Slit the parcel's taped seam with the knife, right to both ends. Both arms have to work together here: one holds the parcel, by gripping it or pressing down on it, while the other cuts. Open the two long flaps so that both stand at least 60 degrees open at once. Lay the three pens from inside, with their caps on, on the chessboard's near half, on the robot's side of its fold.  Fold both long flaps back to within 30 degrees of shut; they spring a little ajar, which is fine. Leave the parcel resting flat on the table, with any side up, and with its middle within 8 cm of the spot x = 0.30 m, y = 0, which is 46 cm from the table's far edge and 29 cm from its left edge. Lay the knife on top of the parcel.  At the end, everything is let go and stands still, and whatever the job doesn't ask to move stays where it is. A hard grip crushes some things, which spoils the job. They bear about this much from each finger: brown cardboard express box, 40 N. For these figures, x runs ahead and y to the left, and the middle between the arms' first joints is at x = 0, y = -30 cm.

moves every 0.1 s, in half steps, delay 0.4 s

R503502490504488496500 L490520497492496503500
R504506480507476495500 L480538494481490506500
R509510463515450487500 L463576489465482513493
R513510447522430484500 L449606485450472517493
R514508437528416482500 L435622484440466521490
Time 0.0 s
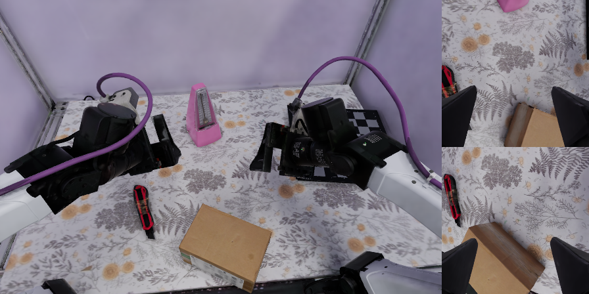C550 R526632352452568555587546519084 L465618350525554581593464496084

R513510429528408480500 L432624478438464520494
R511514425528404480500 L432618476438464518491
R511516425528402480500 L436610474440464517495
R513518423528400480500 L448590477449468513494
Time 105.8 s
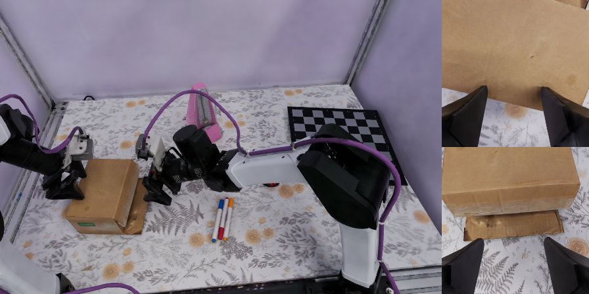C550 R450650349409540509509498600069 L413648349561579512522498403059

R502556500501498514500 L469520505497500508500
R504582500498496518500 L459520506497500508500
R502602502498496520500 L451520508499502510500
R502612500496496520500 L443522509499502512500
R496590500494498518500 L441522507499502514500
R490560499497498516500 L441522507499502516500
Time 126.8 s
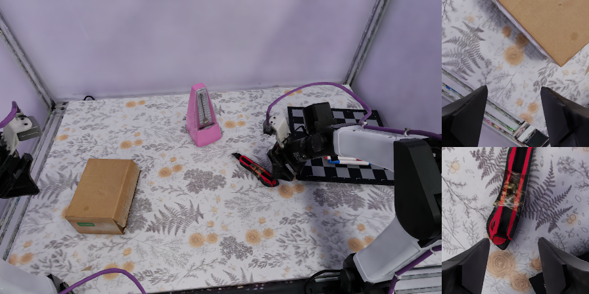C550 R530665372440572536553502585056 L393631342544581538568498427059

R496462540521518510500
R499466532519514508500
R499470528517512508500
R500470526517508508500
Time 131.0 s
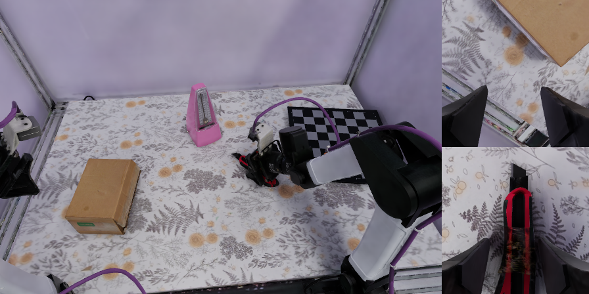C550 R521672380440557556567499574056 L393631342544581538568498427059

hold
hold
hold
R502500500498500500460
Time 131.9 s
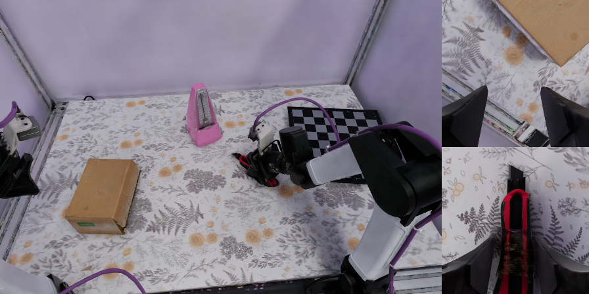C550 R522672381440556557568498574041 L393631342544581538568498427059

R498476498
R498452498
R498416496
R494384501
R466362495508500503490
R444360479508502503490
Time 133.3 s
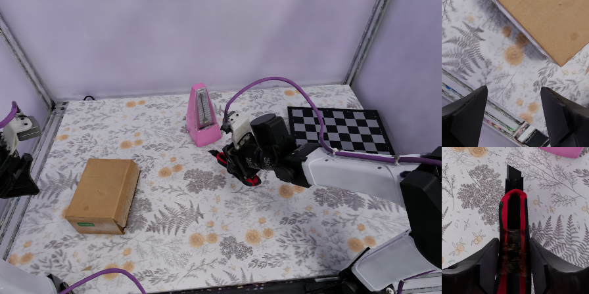C550 R500651363440560553565498576035 L393631342544581538568498427059

R370462434501528506490
R370458434503528506490
R365458443503528506490
R360462455503526506490
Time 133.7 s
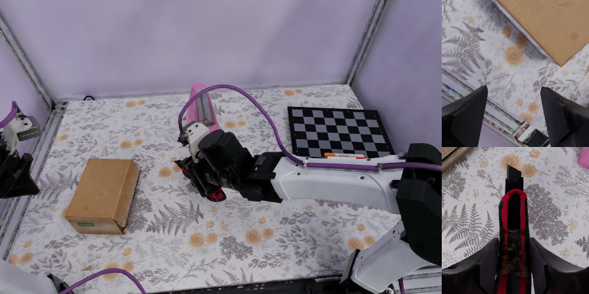C550 R477645350442559556568497573035 L393631342544581538568498427059

R356472497501524506490
R359484531502520504490
R364492564502516502490
R370498580502514500490
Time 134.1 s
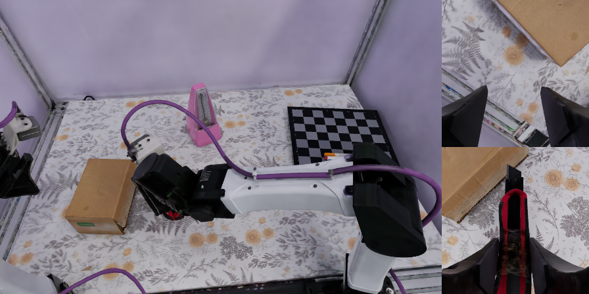C550 R453641339445558560572497569035 L393631342544581538568498427059

R411514570502510498490
R449530552502508496490
R492540523501506492490
R497524506
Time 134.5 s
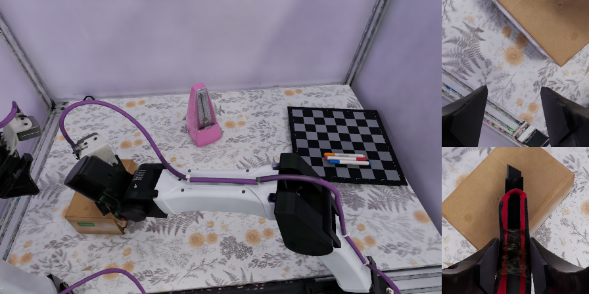C550 R427640344446556563576500566035 L393631342544581538568498427059

R496502502
R494490501505502507490
R494490501505502507490
R494488501503502506490
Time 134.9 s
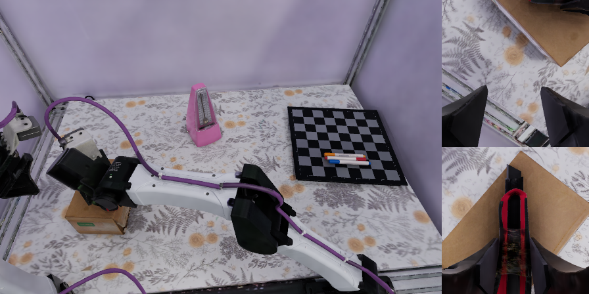C550 R422649350450559564577497563035 L393631342544581538568498427059

R498486500
R498486500
R498486500
R498486500
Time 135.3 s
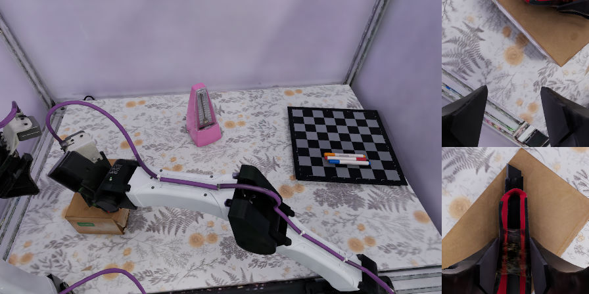C550 R421649351450558564578498563035 L393631342544581538568498427059

R498488500
R498488500
R500488500
R500488502
R500488502
R500488502
R500488502
R500488502
R500490500
R498490500
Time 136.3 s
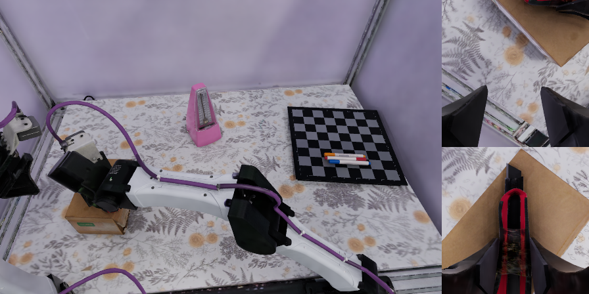C550 R421649351450558565578498563035 L393631342544581538568498427059

R498490500
R500490500
R500490500
R498490500
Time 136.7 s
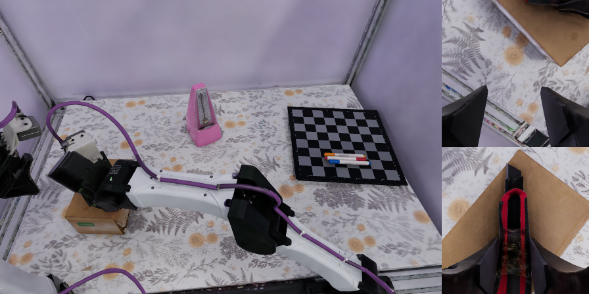C550 R421649351450557565578498562035 L393631342544581538568498427059

R498490500
R498490500
R498490500
R498492500
R498492500
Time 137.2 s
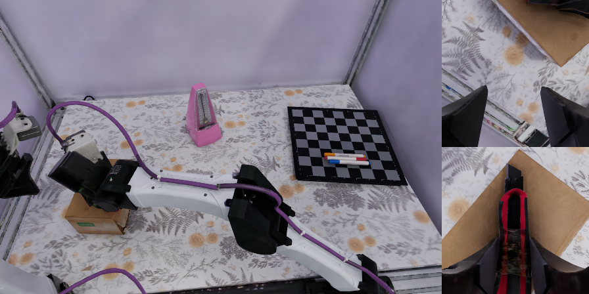C550 R421649351450557565578498562035 L393631342544581538568498427059

R498494500
R498496500500500500524
R498498500500500500524
R498498500500500500523
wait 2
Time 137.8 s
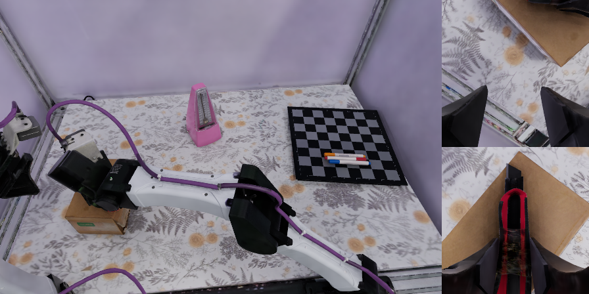C550 R421648351450557565578498562035 L393631342544581538568498427059

R500504500
R502508500
R509498493
R513490487
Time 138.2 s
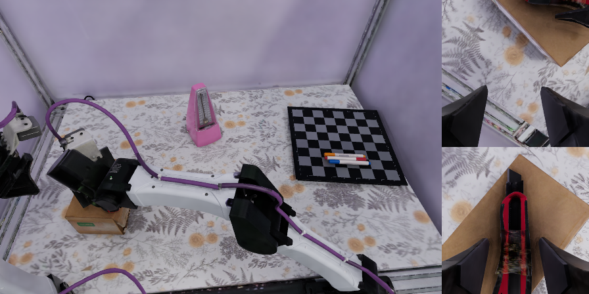C550 R421647351449556565578499562058 L393631342544581538568498427059

R520472480
R527452472
R554442463500494498500
R581442453500488498500
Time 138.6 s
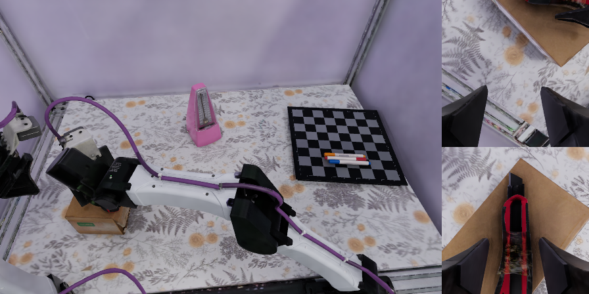C550 R421646351449556565578499562058 L393631342544581538568498427059

R617458451500478496500
R625458455500470502500
R626468460502464504500
R624478461502460504500
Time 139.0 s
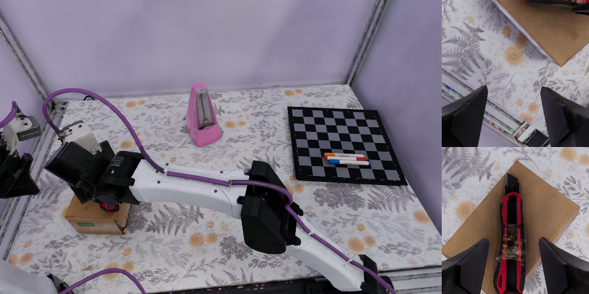C550 R428638348450557565578497562058 L393631342544581538568498427059

R601490473502464502500
R578502477500468500500
R534514483500474498500
R509532487498480496500
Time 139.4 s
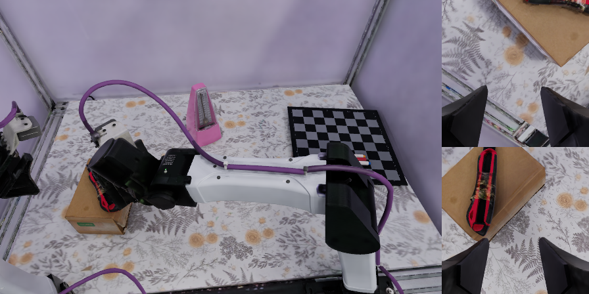C550 R452629340442557559570498571058 L393631342544581538568498427059

R493542491497486494500
R493546493497488492500
R494544497497492492500
R496544498499492492500
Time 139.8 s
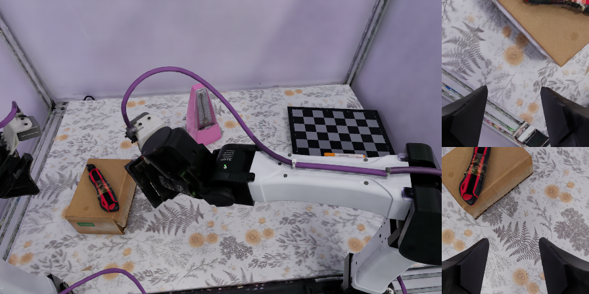C550 R462623338435554554564499577058 L393631342544581538568498427059

R496542500499494492500
R496536500499496494500
R494524501
R496512502
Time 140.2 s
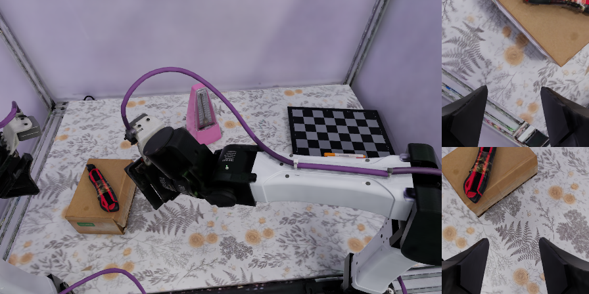C550 R462624337433554551561499579058 L393631342544581538568498427059

hold
hold
hold
hold
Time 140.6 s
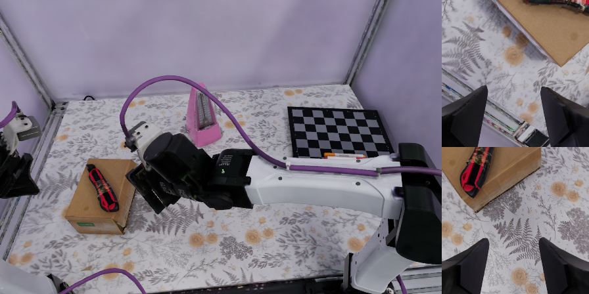C550 R461629337434556550559498581058 L393631342544581538568498427059

hold
hold
hold
hold
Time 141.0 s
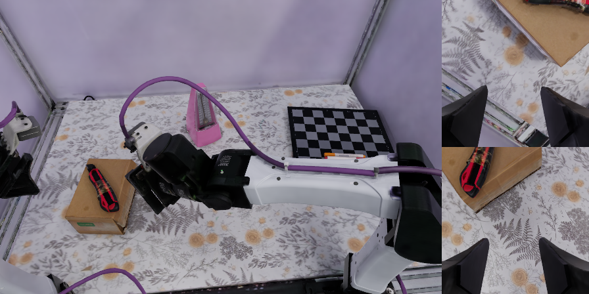C550 R461629337434556550559498581058 L393631342544581538568498427059

hold
hold
hold
hold
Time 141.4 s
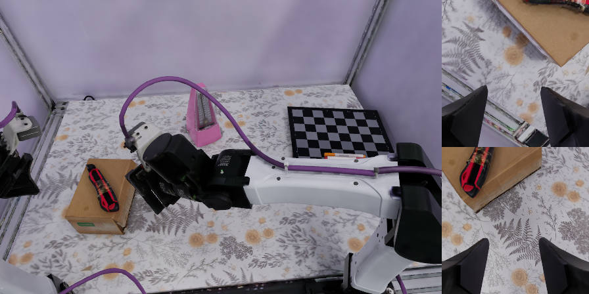C550 R461629337434556550559498581058 L393631342544581538568498427059

hold
hold
hold
hold
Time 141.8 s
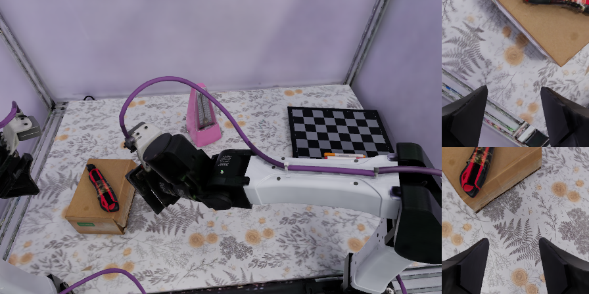C550 R461629337434556550559498581058 L393631342544581538568498427059

done
